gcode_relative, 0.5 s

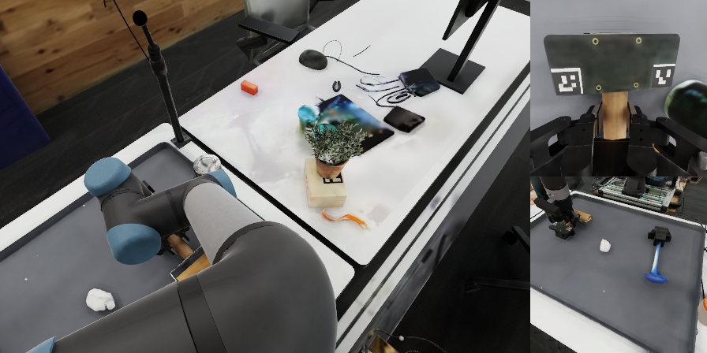R 545 -116 47, -19 -16 -97, -4 -98 17, 26. Camera 153 2 812, 39 -44 -81, -74 -67 0

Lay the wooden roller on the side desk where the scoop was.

G91 G1 X96.8 Y-16.0 Z48.9 A0.0 B-0.2 C-9.2 S0.0
